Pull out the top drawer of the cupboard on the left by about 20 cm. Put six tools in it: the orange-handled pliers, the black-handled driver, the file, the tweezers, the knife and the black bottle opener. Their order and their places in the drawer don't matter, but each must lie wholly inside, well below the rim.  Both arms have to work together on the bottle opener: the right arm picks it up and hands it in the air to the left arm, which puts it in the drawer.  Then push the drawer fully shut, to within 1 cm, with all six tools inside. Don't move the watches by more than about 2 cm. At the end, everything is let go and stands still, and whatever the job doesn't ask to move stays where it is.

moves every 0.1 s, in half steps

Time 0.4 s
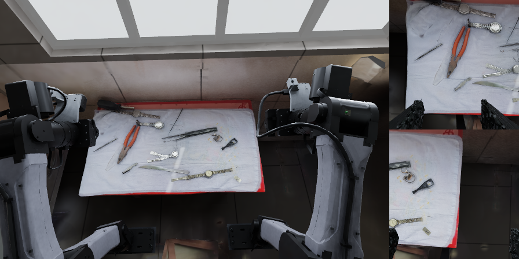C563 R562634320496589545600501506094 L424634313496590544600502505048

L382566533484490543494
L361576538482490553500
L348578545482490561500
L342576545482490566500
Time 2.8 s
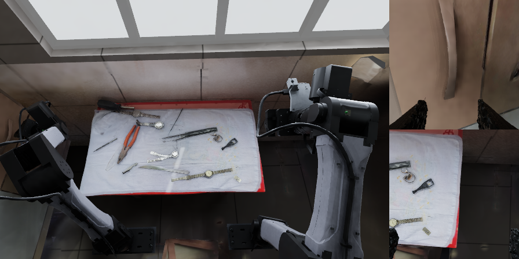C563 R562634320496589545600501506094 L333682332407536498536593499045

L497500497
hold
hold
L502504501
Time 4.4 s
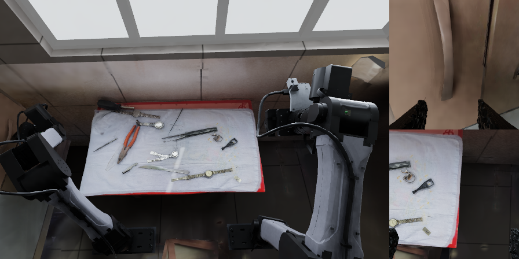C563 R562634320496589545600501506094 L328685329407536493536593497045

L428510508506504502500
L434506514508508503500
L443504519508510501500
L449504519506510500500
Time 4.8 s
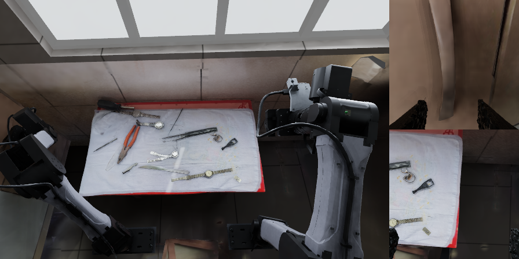C563 R562634320496589545600501506094 L317689328407536492536593498045

L454504518506510500500
L458504518506510502500
L473502517506508502500
L485498518506508502500
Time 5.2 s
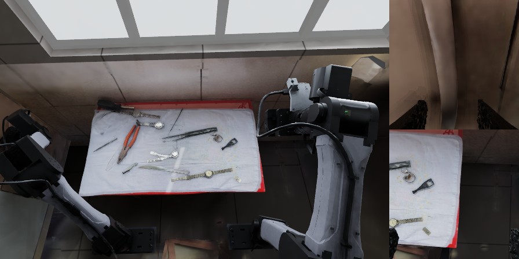C563 R562634320496589545600501506094 L312691328407536493536593498045

L493490521506508502500
L493486521508508503500
L493486521508508503500
L496490520506508502500
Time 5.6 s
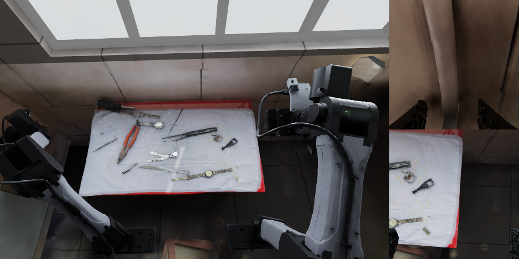C563 R562634320496589545600501506094 L312690329407536494536593498045

L495490515506506502500
L499494510
L500498506
hold
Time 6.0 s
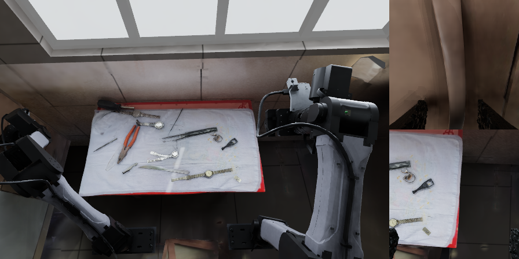C563 R562634320496589545600501506094 L311689330407535497535593499045

hold
hold
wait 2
L501500498500500500460
L501500498500500500460
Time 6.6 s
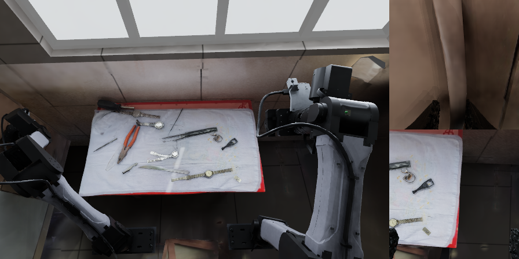C563 R562634320496589545600501506094 L311690330407536497536593499019

L501500498500500500476
L498494499502498501488
L498494499502498501488
L498494499502498501488
L498494499
L498494499
L498494499
L498494499
L498494499
L498494499
L498494499
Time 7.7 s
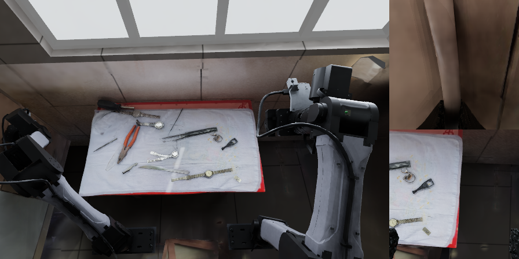C563 R562634320496589545600501506094 L311690330407537497537593498013

L498494499
L498494499
L498494499
L498494499
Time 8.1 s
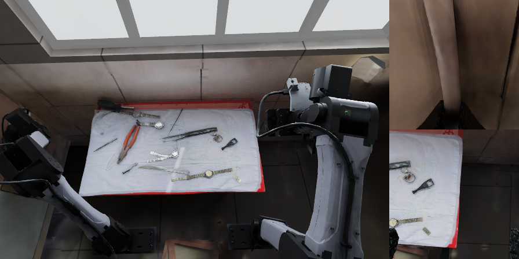C563 R562634320496589545600501506094 L311690330407537497537593498013

L498494499
L498496499
L498496499
L498496499
L498496499
L498496499
L500496500
L500496500
L498496499
L498496499
L498496499
L500496500
L498496499
L498496499
L498496499
L500496500
L498496499
L500496500
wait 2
L508496501
L519496500
L550498502
L578498500
L608500498
L623500498
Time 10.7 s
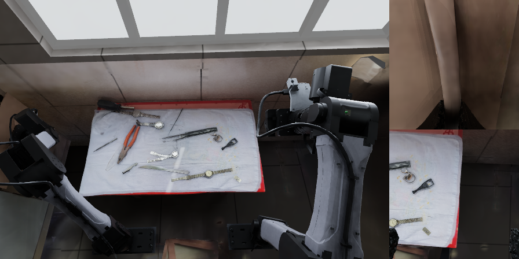C563 R562634320496589545600501506094 L320690331407536497536593498013

L629500498
L630500497
L632500497
L632500497
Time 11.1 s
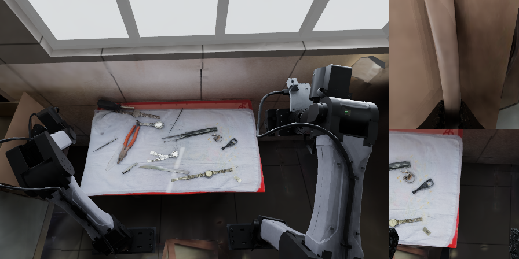C563 R562634320496589545600501506094 L337690331406535497535594498013

L632500497
L633502498
L623502497
L613502497
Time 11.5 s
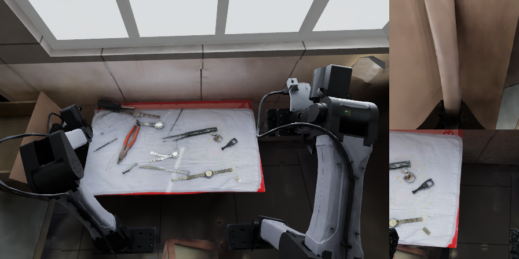C563 R562634320496589545600501506094 L354690332406534495535594498013

L586500495
L567500495
L546500494
L534500494
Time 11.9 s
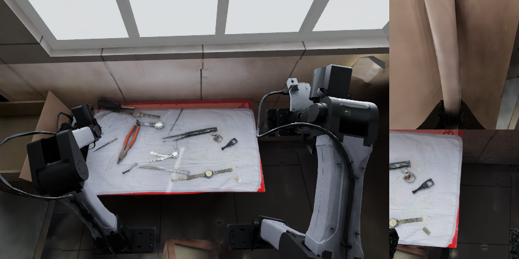C563 R562634320496589545600501506094 L361690332406534494534594499013

L529500495
L527500494
L525500494
L525500494
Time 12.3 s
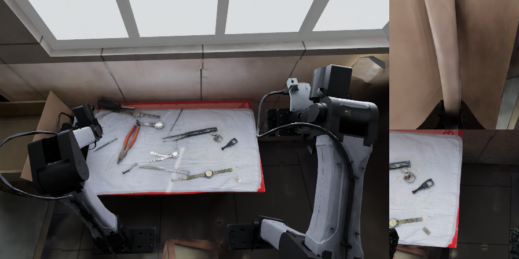C563 R562634320496589545600501506094 L362690332406534495534594499013

L521500494
L513500494
L504500493
L498500493
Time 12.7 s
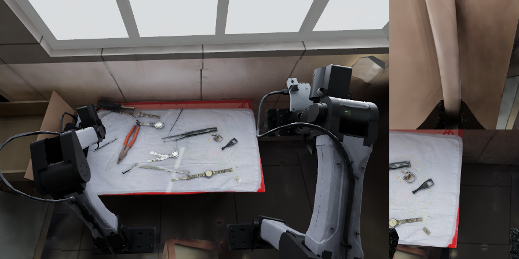C563 R562634320496589545600501506094 L365690332406534496534594499013

L496500494
L496500494
L496500494
L497500495
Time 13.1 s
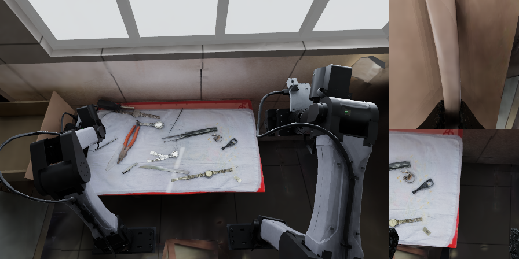C563 R562634320496589545600501506094 L365690332406535497535594499013

L497500495
L497500495
L497500495
L497500495
L496500494
L496500494
L497500495498500499540
L497500497498500499540
L497502497494502500540
L497518495482504496515
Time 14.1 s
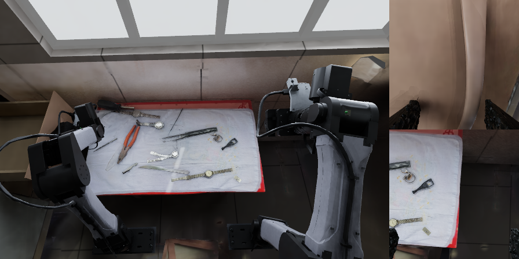C563 R562634320496589545600501506094 L365687333406534498534594509060

L498526493478504497509
L498524493478504497500
L499524491480504498500
L499524491484502497500
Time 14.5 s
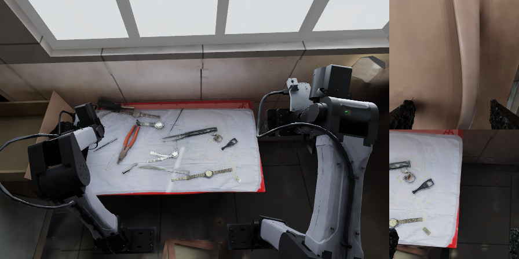C563 R562634320496589545600501506094 L365687333406534498534594504065

L498522493486502498500
L518512496491500497500
L539498496
L585482499498504487500
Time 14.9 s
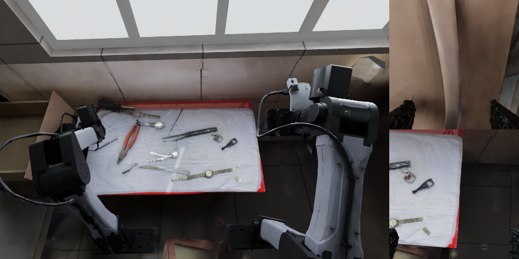C563 R562634320496589545600501506094 L367690331407537497537593497065

L621466502504508476500
L640452502508514456500
L637442501514518437500
L628452490513518422500
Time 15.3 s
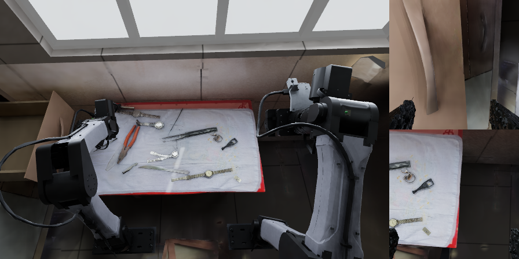C563 R562634320496589545600501506094 L386687334416555507554584493065

L628472483507520414500
L634486483502524410500
L644490486501528408500
L649486490504530406500
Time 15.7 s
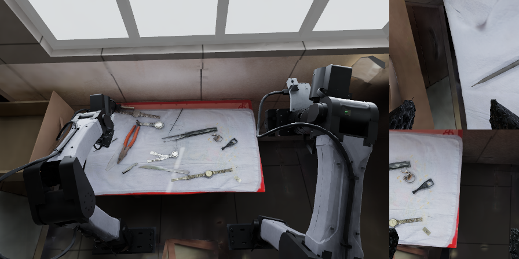C563 R562634320496589545600501506094 L402687332446583515582556486065

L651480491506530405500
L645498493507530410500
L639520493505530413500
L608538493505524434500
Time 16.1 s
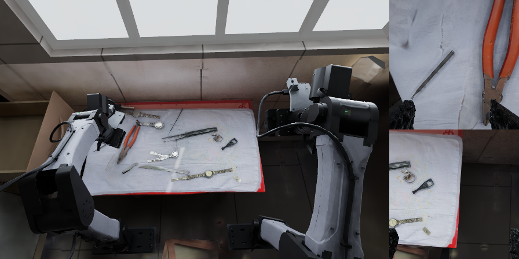C563 R562634320496589545600501506094 L419690331484597520595520475065

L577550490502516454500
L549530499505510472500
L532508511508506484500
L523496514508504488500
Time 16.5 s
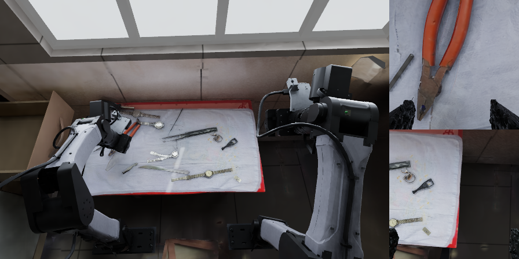C563 R562634320496589545600501506094 L425696330497598520595509471065

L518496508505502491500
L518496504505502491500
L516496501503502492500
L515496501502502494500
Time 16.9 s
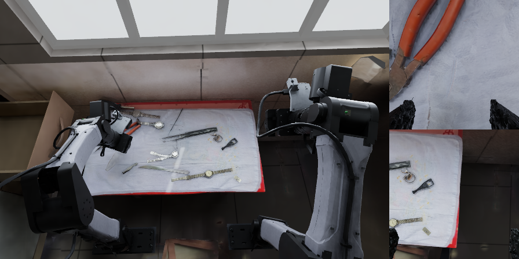C563 R562634320496589545600501506094 L426696330499598521595507471065

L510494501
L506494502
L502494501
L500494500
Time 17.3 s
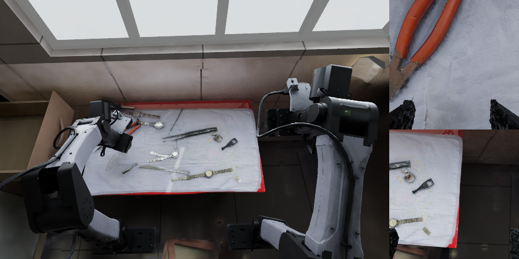C563 R562634320496589545600501506094 L427696330501598521595506470065

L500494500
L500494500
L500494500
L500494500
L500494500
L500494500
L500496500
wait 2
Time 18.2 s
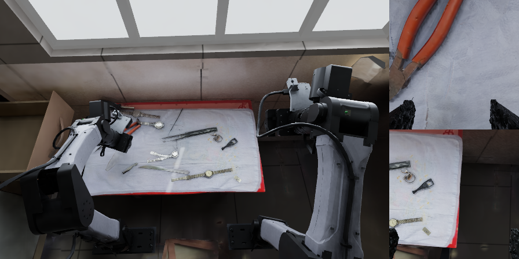C563 R562634320496589545600501506094 L427695330501598522595506471065

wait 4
L496500505500506500500
L492500510499512502500
L484502522499530504500
L476502534498546506500
L467506548497564509500
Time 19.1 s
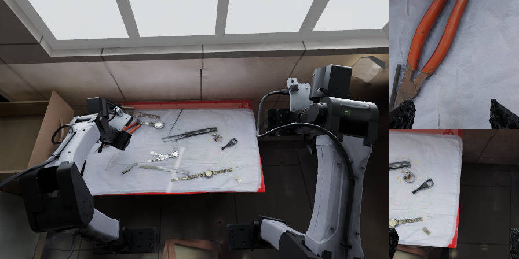C563 R562634320496589545600501506094 L425693335501597525590510459065

L461516548492576510500
L463530542489578509500
L467540537485578508500
L480554521482558503500
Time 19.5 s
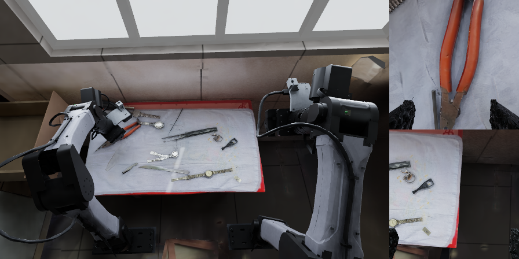C563 R562634320496589545600501506094 L419695344502597523571515431065

L491566508480538498500
L500554494481520494500
L501538492485512493500
L500522494491508495500
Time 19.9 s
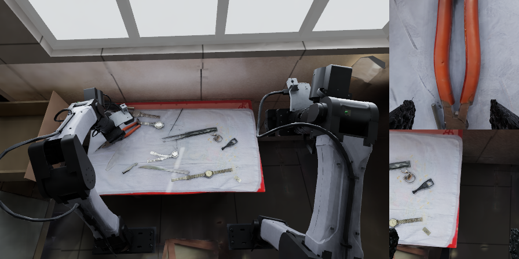C563 R562634320496589545600501506094 L418700344504598517563511423065

L499518496493504496500
L499518496493504496500
L497518495493504496500
L497518495493502496500
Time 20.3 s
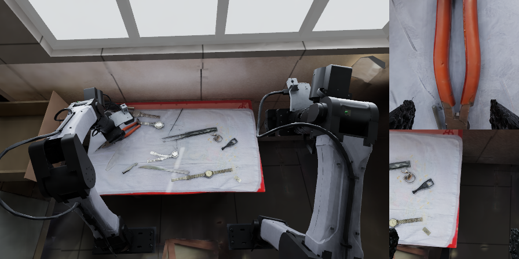C563 R562634320496589545600501506094 L418701344505599516562510422065

L498516493493500496500
L500508494
hold
hold
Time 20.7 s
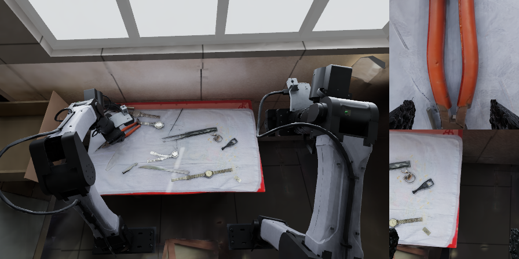C563 R562634320496589545600501506094 L418702343506599513562507422065

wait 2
L499508504
L499514504498500499500
L498520506
L498522506496500499500
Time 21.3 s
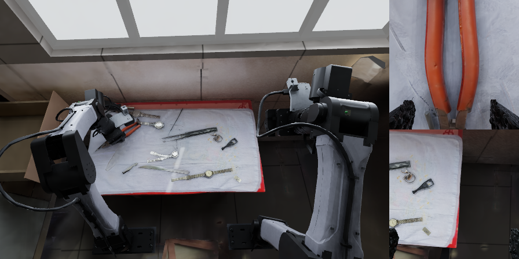C563 R562634320496589545600501506094 L418704343507599512562505422065

L498518506
L497516508
L499516504
L499512504
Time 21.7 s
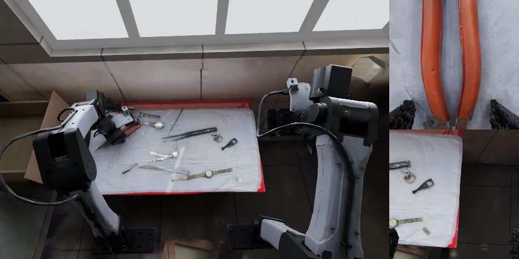C563 R562634320496589545600501506094 L418706343507599510562503422065

L498510506
L498508506
L498508506
L498508506
L498508506
L498508506
L499508504
L499508502
L499508502
L499508502
L499508502499500502460
L499508502499500502460
